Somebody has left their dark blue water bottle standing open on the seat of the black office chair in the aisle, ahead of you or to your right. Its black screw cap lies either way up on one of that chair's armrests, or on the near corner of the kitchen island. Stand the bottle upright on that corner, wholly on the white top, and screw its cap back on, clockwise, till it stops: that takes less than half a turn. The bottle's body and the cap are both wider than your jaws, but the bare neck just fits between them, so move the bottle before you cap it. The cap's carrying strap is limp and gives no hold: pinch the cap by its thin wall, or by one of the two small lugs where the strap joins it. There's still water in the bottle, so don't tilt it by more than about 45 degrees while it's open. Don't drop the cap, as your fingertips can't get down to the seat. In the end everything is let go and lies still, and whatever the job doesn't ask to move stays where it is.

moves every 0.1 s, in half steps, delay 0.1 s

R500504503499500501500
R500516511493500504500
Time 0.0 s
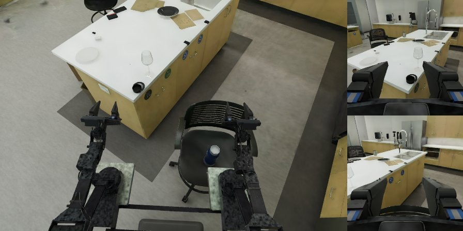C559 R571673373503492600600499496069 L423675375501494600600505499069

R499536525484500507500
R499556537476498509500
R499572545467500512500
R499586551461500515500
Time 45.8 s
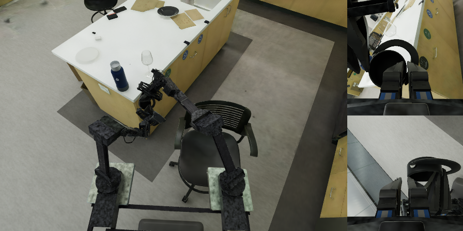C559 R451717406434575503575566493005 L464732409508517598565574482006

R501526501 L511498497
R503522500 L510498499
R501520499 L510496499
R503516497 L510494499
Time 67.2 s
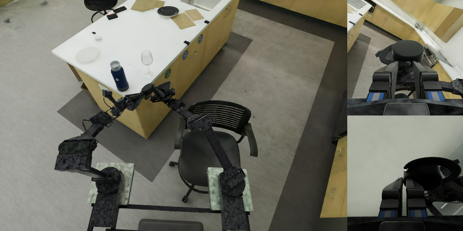C559 R474685405458410488410543492005 L460692400571500570559445441027

L504498499
L504498499503500500474
L504498499503500500474
R499498496 L497502500500500500487
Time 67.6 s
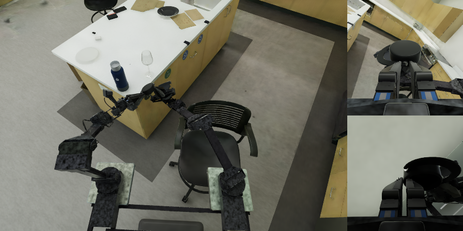C559 R474686405458410488410543492005 L461692399572500570558446440014

R496498496 L497502500499500499487
R496498496 L499500499500500500488
R496498496
R496498496
R496498496
R497498497
R497498497
R497498497
R497500497
R497498497
R497498497
hold
R499500499500498500514
R499500499500498500514
R499500499500500500511
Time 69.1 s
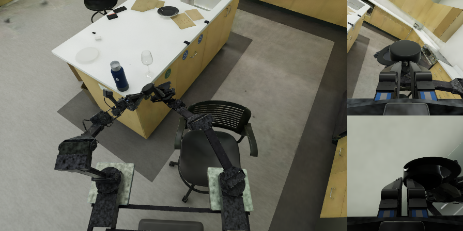C559 R473685404458410488410543491011 L461692400572500570558446440013

R507500507 L501502499499500499490
R514500515 L503502497499500499490
R512500513 L504500499500500500490
R514500512
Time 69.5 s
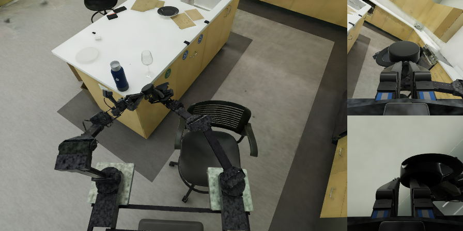C559 R472685403458410487410543489017 L460692400571500570559445440012

R511500512
R510500510
R510510507
R508518503
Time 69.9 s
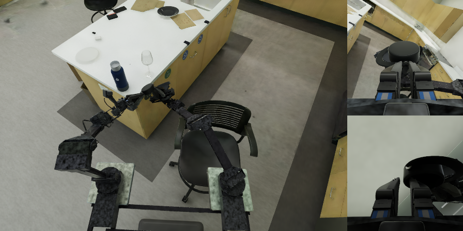C559 R473685404458410488410543491018 L461692400571500570559445440012

R513532505
R517544506
R515550507
R510546502
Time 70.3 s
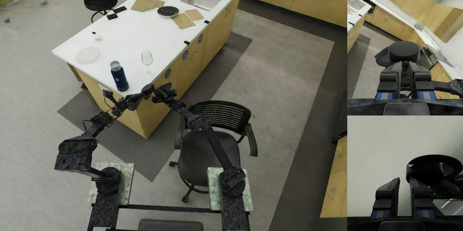C559 R476689405458410488410543492018 L461692400571500570559445440012

R503532497497498497500 L497498506499496501490
R497516494496498496500 L497498508500492503490
R496508493490498493500 L495496518500486506490
R499502493485498490500 L497496525500480508490
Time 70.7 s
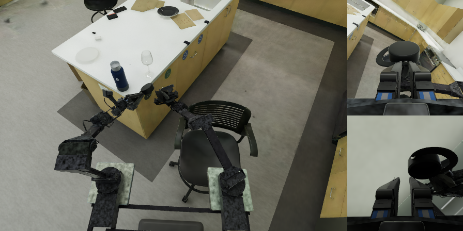C559 R478694406457410491411544490018 L460693401568501573562446443012

R507484487481500488500 L495496535497472511490
R513476485479500487500 L493496542498466513490
R522470482478502485500 L492492546500466514490
R527470479476504484500 L492490546500468511490
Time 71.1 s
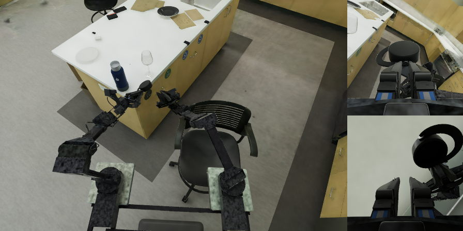C559 R480695405450414503414549485018 L458694407554508584576451456012

R536460477479506484500 L492490544498470510490
R542452474479508484500 L492492541498472507490
R542436477489508488500 L495498535498476507490
R536428480499508493500 L498500532498480504490
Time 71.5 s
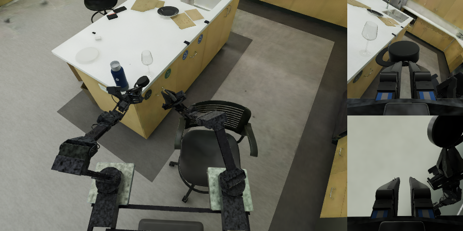C559 R487688403442420517418555482018 L455694414536512593586458472012

R522444485502504496500 L501500524499488501490
R512440489510502499500 L501498524499488501490
R504432493516502502500 L499498528501486504490
R502440493514502503500 L504498524501490501490
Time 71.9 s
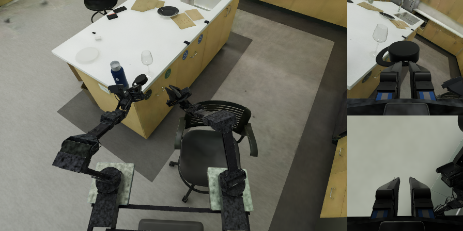C559 R492677401442421518419557486018 L453695418525514596590461482012

R499432499518502505500 L502498523501488501490
R496422501524502508500 L499498525501486504490
R496432501521500505500 L504496521500490503490
R494438500521500505500 L502498526500488503490
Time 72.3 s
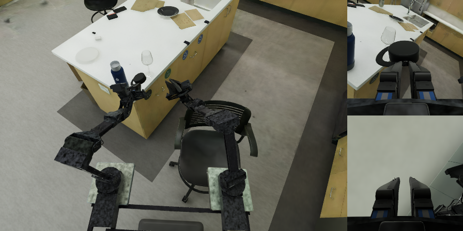C559 R493666402444418511417555494018 L451696421516515597593463490012

R492436500522500506500 L499500531501484504490
R493444498521500508500 L496504537501480507490
R493458498517500506500 L496502540501478507490
R493478498508498503500 L492506544501474507490
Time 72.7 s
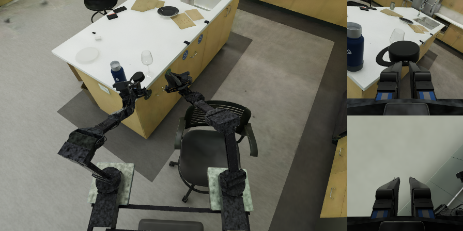C559 R493656403447415501415553501018 L449698425505517598595468501012

R492494500 L489508546500470508490
R492502500 L483512552501466510490
R492504500 L483514555501466510490
R492504500 L480516557503464511490
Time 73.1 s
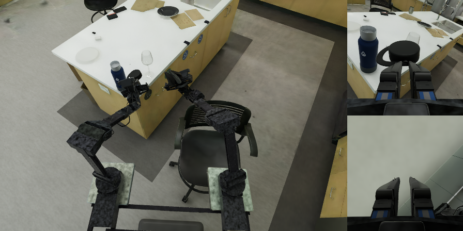C559 R493654403448414499414552503018 L445701433484519597595476520012

R492504500 L476518559501462513490
R493506501 L474522557500462514490
R494508500 L474520557502462514490
R494506500 L473524559502464514490
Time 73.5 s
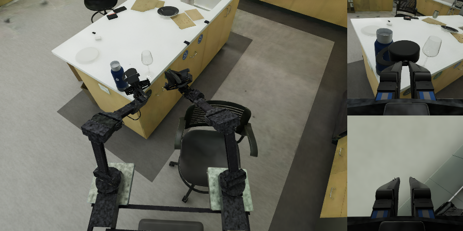C559 R492654403449414499414551503018 L439707442460518590589485543012

R496504498 L470524559502464514490
R496502498 L485508539503476509490
R497500497 L482504536504478507490
R497500497 L482504536505480509490
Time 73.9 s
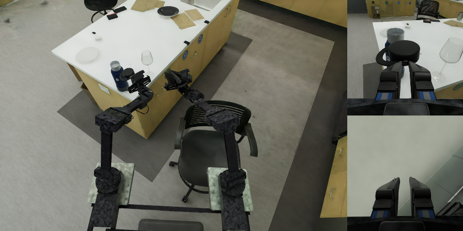C559 R492654403448414499414552502018 L434714450442516580580493560012

L478504538505480509490
L482496528506486506490
L481492524506488506490
L482490522506488506490
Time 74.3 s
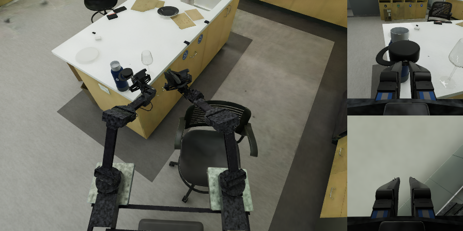C559 R492654403448414499414552502018 L432718454433514573573497568012

L485490522506490506490
L487488521507492504490
L487486518507492502490
L485486517506492503490
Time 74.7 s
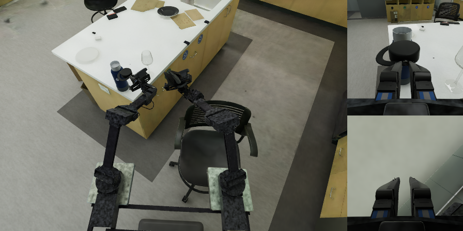C559 R492654403448414499414552502018 L430720456428513569569500572012

L487484518507494504490
L488482517507494504490
L491480514507496502490
L494476511507498502490
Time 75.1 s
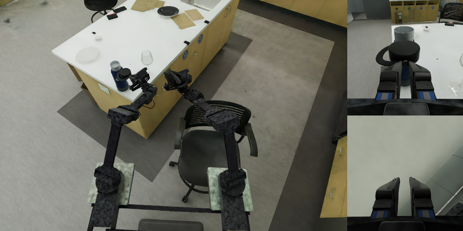C559 R492654403448414499414552502018 L428721458425512566566501575012

L497474508507500502490
L497476508507500502490
L497474508507500502490
L497474508507500502490
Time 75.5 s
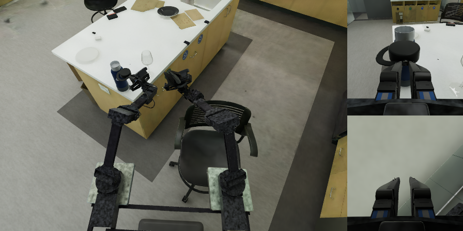C559 R492654403448414499414552502018 L428721458425511565566501576012

L497480506
L498484504
L499488501
L499492501
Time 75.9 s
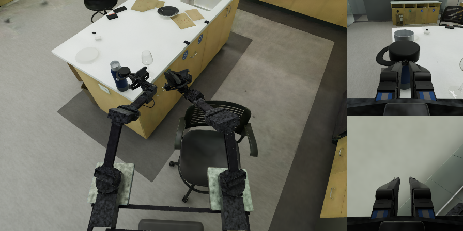C559 R492654403448414499414552502018 L427719459425510565566500576012

L501494501
L500494500
L500496500
hold
L500496500
L500496500
L500496500
L500496500
L500496500
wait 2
L486488511511504512490
L471476522522506523490
L455480529523502533490
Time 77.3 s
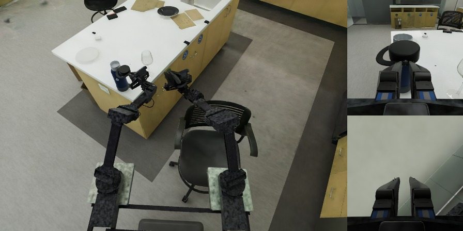C559 R492654403448414499414552502018 L427716460426503567567497574012

L448498533520496539490
L451512536513494529490
L457516538509496519490
L459520539503498509490
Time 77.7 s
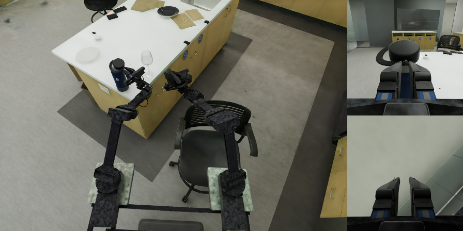C559 R492654403448414499414552502018 L418711466426481564566499575012

L459528539
L468530530
L475530523
L484530518494500503490
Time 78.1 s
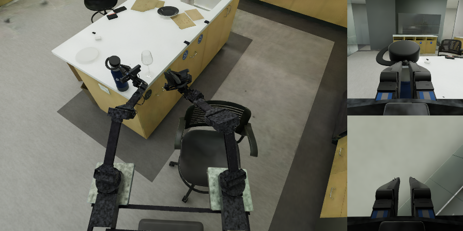C559 R492654403448414499414552502018 L411711472426478563565498576012

L491528514493502501490
L493528513493502498490
L493526513493502498490
L491526508487500493490
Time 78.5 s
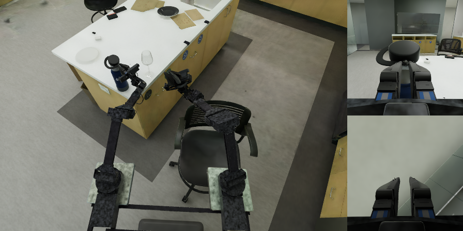C559 R492654403448414499414552502018 L409712474426479564566498575012

L493528504483502488490
L497520503482502484490
L500512500481502483490
L497512500479500481490
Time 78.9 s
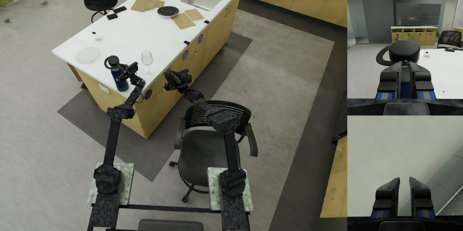C559 R492654403448414499414552502018 L408713475426488566566500575012

L499514499479498481490
L499516499485498484490
L500522500490500490490
L500530500493500493490
